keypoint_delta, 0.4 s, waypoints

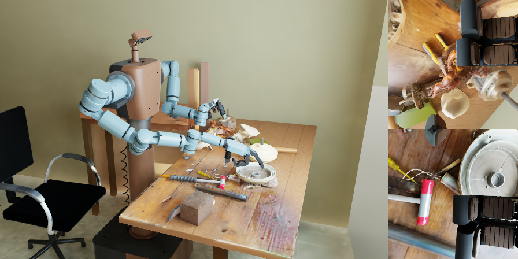R 220 769 1596, -21 97 8, -86 -22 46, 144, tips -79 -43 124, -125 -204 92, -100 -217 86, -14 -82 62, 5 -92 53. L 162 703 2168, 53 83 -19, -20 34 92, 147, tips -81 47 121, -118 210 87, -92 222 82, -12 82 61, 8 92 53. Camera 848, 0 34 94, 100 0 0

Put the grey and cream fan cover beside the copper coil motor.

R511545501507500497494502492t501500500i500500499m500500500r500500500l500500499 L500500500500500500500500500t500500500r500500500
